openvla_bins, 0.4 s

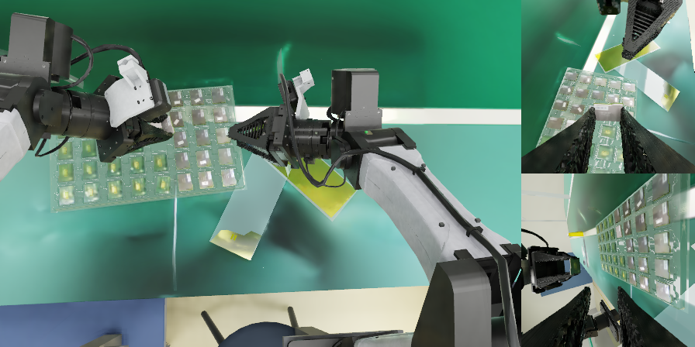R -32 -58 636, -93 -7 36, 32 32 89, 32. L -147 -69 604, 66 4 75, 28 91 -29, 29. Camera 712, 12 -26 -96

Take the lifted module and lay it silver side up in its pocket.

137 135 144 148 177 121 85 120 124 153 120 75 150 63
